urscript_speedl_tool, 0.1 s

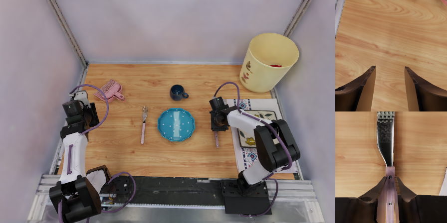R 231 938 443, 3 93 36, 100 -2 -2, 12. L -367 820 447, -17 66 73, 97 0 23, 42. Camera 966, -1 86 51, 100 2 0

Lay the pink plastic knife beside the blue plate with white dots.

speedl(in_tool([-0.012, -0.003, 0.029, 0.01, 0.03, 0.05]), a=5) # right
rq_move(255) # right
speedl(in_tool([0.000, 0.000, 0.000, 0.00, 0.00, 0.00]), a=5) # left
rq_move(135) # left
